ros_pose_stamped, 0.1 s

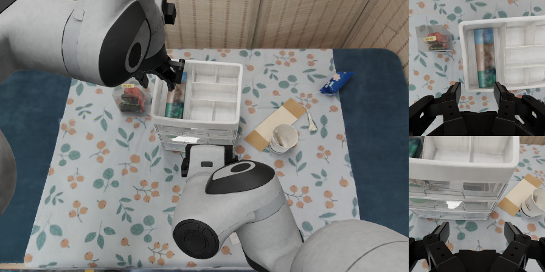R 459 -40 161, 63 -12 -76, -8 -99 9, 80. L 583 86 308, 8 -3 -100, -17 -99 2, 49. Camera 223 -18 858, 39 1 -92, -1 -100 -1
right_pose: {position: {x: 0.4592, y: -0.0402, z: 0.1605}, orientation: {x: 0.939, y: -0.024, z: 0.339, w: 0.057}}
right_gripper: {position: 0.0796}
left_pose: {position: {x: 0.5828, y: 0.0857, z: 0.3077}, orientation: {x: 0.995, y: -0.086, z: 0.040, w: 0.012}}
left_gripper: {position: 0.0485}

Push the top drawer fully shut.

right_pose: {position: {x: 0.4615, y: -0.0409, z: 0.1590}, orientation: {x: 0.938, y: -0.025, z: 0.339, w: 0.060}}
right_gripper: {position: 0.0795}
left_pose: {position: {x: 0.5828, y: 0.0856, z: 0.3078}, orientation: {x: 0.995, y: -0.086, z: 0.040, w: 0.013}}
left_gripper: {position: 0.0486}
